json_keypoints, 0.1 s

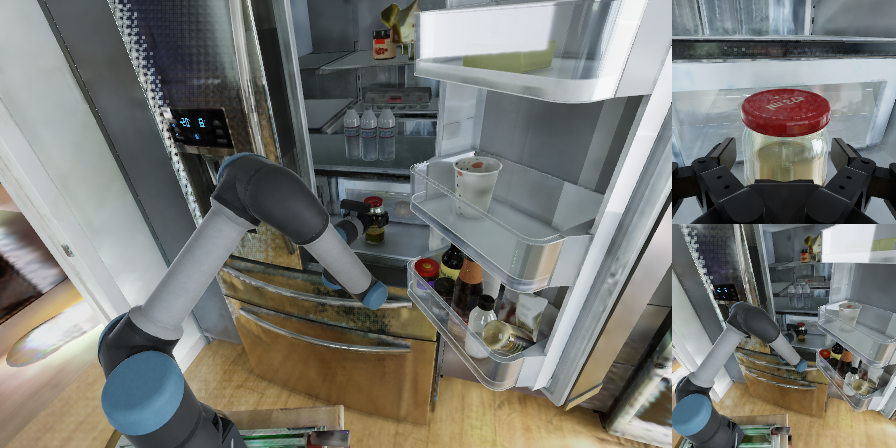R 775 -199 374, 96 -17 -21, -17 -99 0, 85. Camera -167 -458 968, 77 33 -54, 34 -94 -9
{"arm": {"points": [659.1, -178.7, 398.9, 783.6, -147.3, 373.7, 765.8, -250.5, 374.1]}}

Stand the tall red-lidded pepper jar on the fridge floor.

{"arm": {"points": [655.4, -178.6, 399.4, 779.9, -146.9, 373.8, 762.1, -250.3, 374.1]}}
